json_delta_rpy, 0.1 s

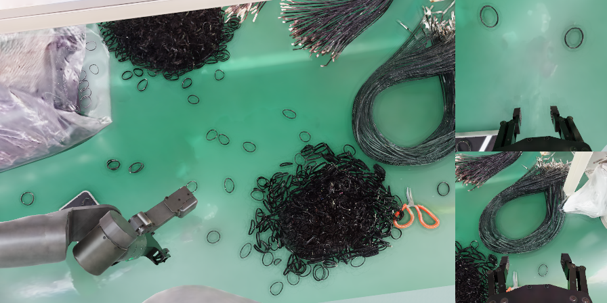R 471 -332 213, 78 20 -59, 26 -97 2, 72. L 189 211 40, 16 -10 -98, -51 -86 0, 42. Camera 123 37 896, 33 10 -94, 30 -95 0

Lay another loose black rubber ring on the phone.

{"left": {"position": {"x": 5.4, "y": -13.8, "z": 0.2}, "rotation": {"roll": 0.3, "pitch": 0.9, "yaw": -0.1}}}
